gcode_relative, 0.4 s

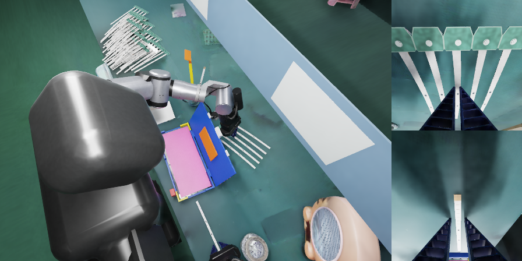R 178 -321 13, 1 30 -95, -100 4 0, 25. L 496 67 60, 16 -25 -96, 92 39 5, 9. Camera 142 -192 969, 19 37 -91, 89 -46 0

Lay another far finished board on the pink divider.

T1 G91 G1 X0.5 Y0.0 Z1.5 A0.0 B0.0 C0.0 S26.4
T2 G91 G1 X13.2 Y-12.0 Z57.4 A2.6 B-7.1 C-9.2 S0.0
